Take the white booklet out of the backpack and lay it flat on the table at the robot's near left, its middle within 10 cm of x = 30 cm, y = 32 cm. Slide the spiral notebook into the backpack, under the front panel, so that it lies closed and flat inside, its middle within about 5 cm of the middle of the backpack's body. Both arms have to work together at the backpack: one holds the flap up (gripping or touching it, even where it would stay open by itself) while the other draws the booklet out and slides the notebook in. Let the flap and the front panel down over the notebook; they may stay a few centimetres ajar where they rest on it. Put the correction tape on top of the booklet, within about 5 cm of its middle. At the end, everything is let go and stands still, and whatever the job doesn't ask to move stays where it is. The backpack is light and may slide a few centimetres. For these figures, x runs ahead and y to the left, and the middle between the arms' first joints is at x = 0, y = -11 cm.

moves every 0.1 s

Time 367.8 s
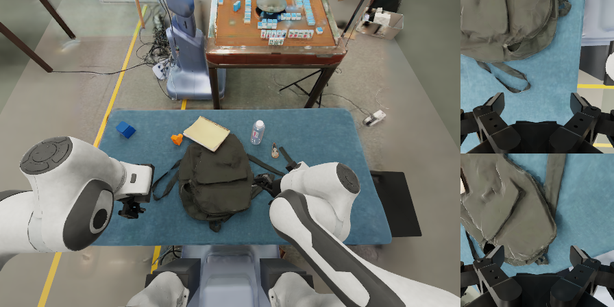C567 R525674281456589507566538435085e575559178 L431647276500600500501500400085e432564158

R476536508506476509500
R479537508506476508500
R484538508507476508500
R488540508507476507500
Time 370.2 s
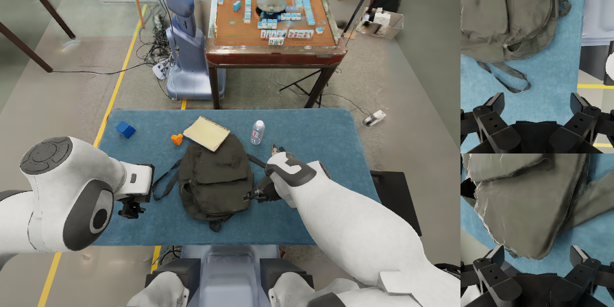C567 R519705280434574484575566501085e546561221 L431647276500600500501500400085e432564158

R501506501
R501504501
hold
hold
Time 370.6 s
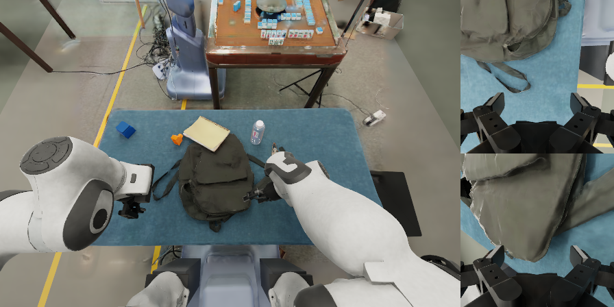C567 R519706280435574483575566501085e544562223 L431647276500600500501500400085e432564158

R499498500
R499497500
R499497500
R499497500
R499497500
R499497499
R499497499
R499497499
R499497499
R499497499
R499498499
R499497499
R499498499
R500498499
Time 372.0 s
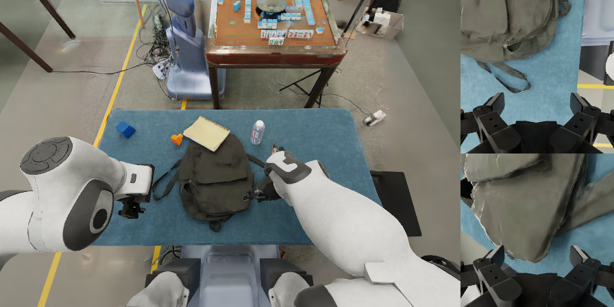C567 R519706280435574483575566501085e544562223 L431647276500600500501500400085e432564158

hold
R501500498
R501501498
R501501498
